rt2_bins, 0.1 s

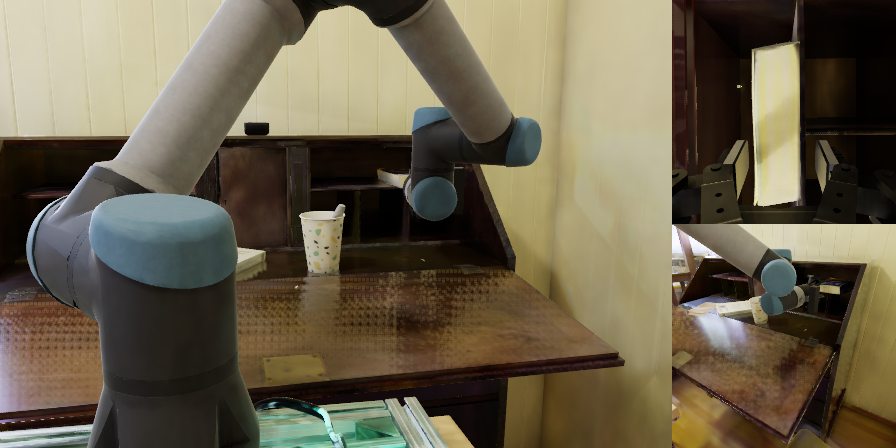R 691 -449 149, 98 -20 -1, -1 1 -100, 45. Camera -480 -62 280, 97 -17 -18, -18 -98 0

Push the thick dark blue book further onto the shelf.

0 125 125 128 129 128 135 120
